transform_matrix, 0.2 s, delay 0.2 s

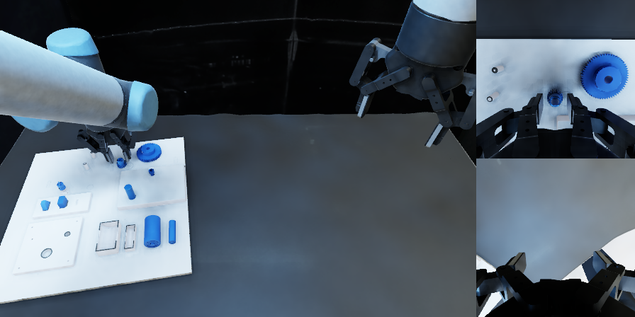R 337 -255 314, 0 1 -100, -67 -74 -1, 85. L 567 241 43, 0 0 -100, 11 -99 0, 31. Camera 22 -30 597, 68 -2 -73, -5 -100 -1
right matrix: 0.743 -0.669 0.004 0.337 -0.669 -0.743 0.008 -0.255 -0.003 -0.009 -1.000 0.314; gripper: 0.085
left matrix: 0.994 0.111 0.003 0.567 0.111 -0.994 -0.003 0.241 0.002 0.003 -1.000 0.043; gripper: 0.031

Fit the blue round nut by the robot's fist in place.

left matrix: 0.994 0.111 0.001 0.565 0.111 -0.994 -0.003 0.241 0.001 0.003 -1.000 0.038; gripper: 0.023
